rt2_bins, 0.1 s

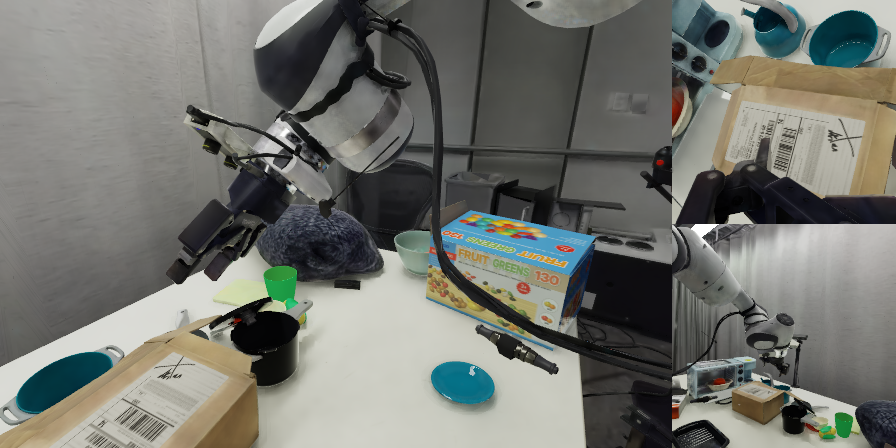R 741 209 243, 38 58 -72, 41 -80 -43, 88. Camera 372 448 452, 51 -80 -32, -84 -54 -1

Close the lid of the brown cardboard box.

1 128 128 128 128 128 128 1
